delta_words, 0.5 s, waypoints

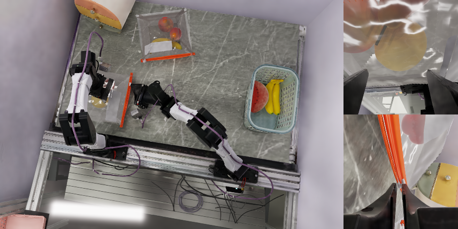R -177 1326 395, -88 40 26, -38 -91 13, 10. L -336 1280 337, 0 100 -1, 95 0 -31, 83. Camera 1371, 0 98 20, 100 0 0

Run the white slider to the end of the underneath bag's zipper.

R left 7 near 46 tipnear 2 ccw 2 tipright 1 close 7 L right 4 down 11 away 12 tipaway 3 tipright 2 open 1
